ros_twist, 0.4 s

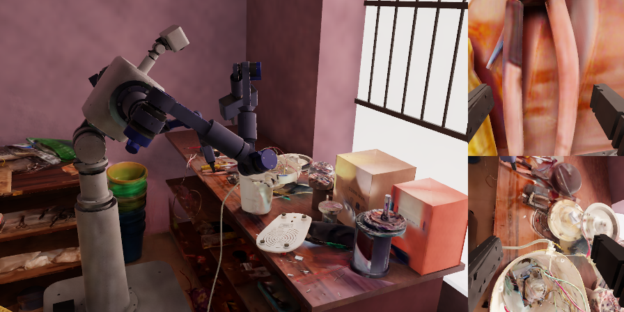R 437 -55 375, 28 54 -79, 94 1 34, 55. L 440 297 33, 26 -4 -97, -19 -98 -1, 61. Camera -243 -1652 849, 36 87 -34, 93 -38 0

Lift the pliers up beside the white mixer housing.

right_twist: {linear: {x: 0.000, y: 0.000, z: 0.000}, angular: {x: 0.00, y: 0.00, z: 0.00}}
right_gripper: {position: 0.055}
left_twist: {linear: {x: 0.003, y: -0.004, z: -0.037}, angular: {x: 0.00, y: 0.00, z: 0.00}}
left_gripper: {position: 0.054}
